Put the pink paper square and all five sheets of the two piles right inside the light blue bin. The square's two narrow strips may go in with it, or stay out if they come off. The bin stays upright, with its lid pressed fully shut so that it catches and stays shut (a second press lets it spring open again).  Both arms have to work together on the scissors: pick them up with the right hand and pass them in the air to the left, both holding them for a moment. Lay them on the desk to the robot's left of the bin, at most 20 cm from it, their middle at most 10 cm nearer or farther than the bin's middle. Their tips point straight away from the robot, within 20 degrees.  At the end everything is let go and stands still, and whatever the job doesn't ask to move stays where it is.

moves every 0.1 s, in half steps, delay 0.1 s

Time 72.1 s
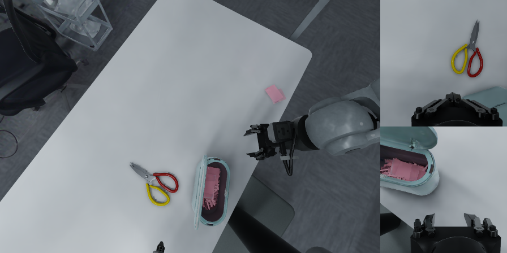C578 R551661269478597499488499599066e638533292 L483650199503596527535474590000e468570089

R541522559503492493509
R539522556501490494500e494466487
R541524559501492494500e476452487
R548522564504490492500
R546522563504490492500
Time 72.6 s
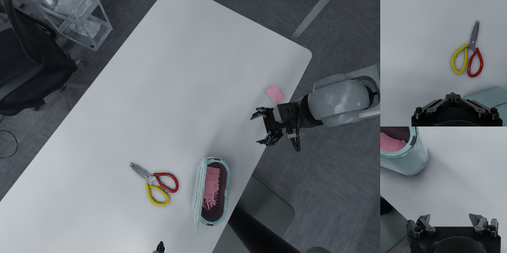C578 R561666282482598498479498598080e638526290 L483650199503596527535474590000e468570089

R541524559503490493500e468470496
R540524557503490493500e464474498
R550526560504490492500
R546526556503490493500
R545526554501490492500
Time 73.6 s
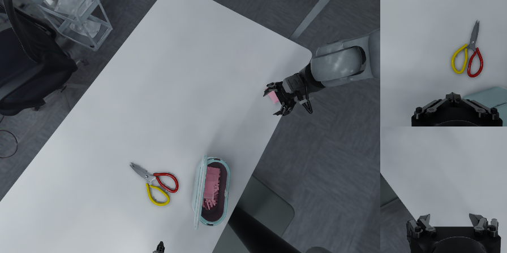C578 R581678308493600499460498591080e634525290 L483650199503596527535474590000e468570089

R542526553501490494500e521536510
R526516533500494497500e537536504
R518516526500498500500
R518516529499496498500
R524516534500496497500e522532504
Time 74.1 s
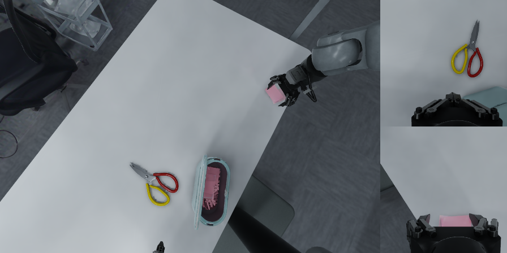C578 R589683319497600499452499588080e637532292 L483650199503596527535474590000e468570089

R515510521e534534500
R508510511500500500500
R506508515500498500500
R510508518502496499500e522526500
R510506515e530530498
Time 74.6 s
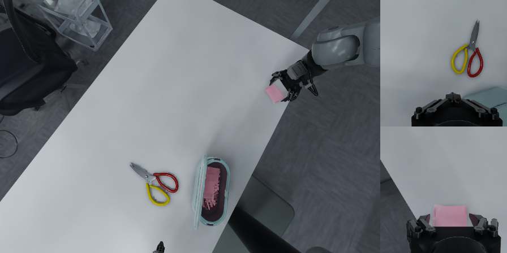C578 R593686325500600500449500586080e640536293 L483650199503596527535474590000e468570089

R503506508
R504506509500500500500
R505506511
R507506510499498498500e522526497
R506502508e530528494
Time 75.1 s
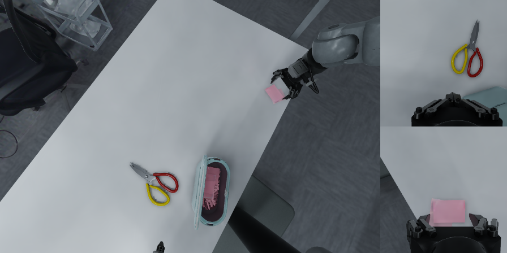C578 R595687327500600500448500586080e643540293 L483650199503596527535474590000e468570089

R497502502
hold
hold
hold
hold
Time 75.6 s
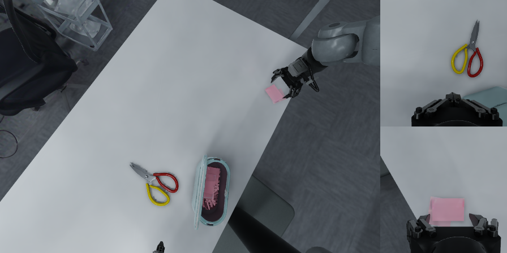C578 R595687328501600500448501585080e646544292 L483650199503596527535474590000e468570089

R499506498
R497510495
R495512493500502500500
R495512493500504500500e509518499
R495512493e509518499
R494512492500504503500
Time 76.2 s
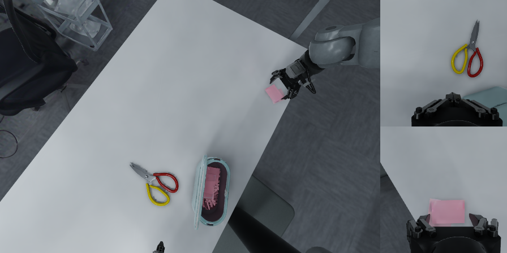C578 R595689327501600500449500586080e646545293 L483650199503596527535474590000e468570089

R498514494
R497514495
R499512496
R500508500
R498506501
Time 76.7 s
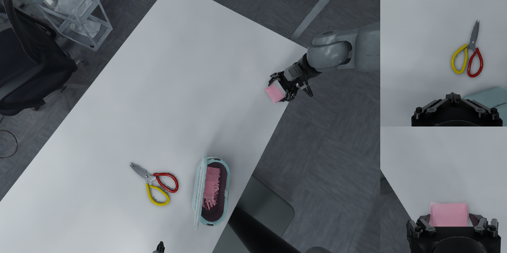C578 R594692326500600500451500587081e646547293 L483650199503596527535474590000e468570089

R497506500
R500500500
hold
hold
hold
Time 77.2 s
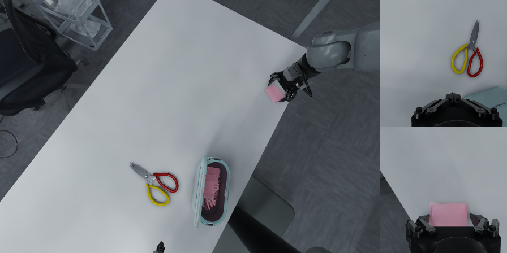C578 R594693327500600500451500587082e646547293 L483650199503596527535474590000e468570089

R499500498500500500495
R499498498500500500495
R500498500500500500479
R500498500500500500480
R498500501500500500486
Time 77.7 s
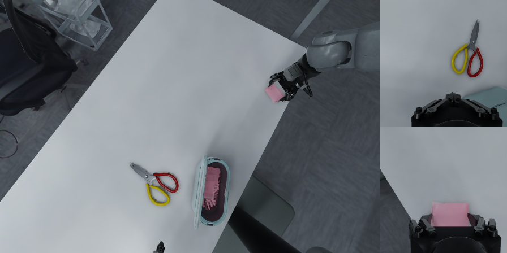C578 R594692326500600500451500587071e646547293 L483650199503596527535474590000e468570089

R500500500500500500494
R500500500500500500493
R500500500500500500493
R500466500
R500430500500500500504
R488444504
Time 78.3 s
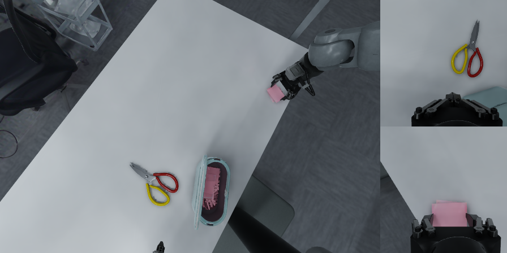C578 R596689326502600499450502587067e648547292 L483650199503596527535474590000e468570089

R485474506501500504490e522506490
R498496501e509508496
R498498501500502500504
R498498504
hold
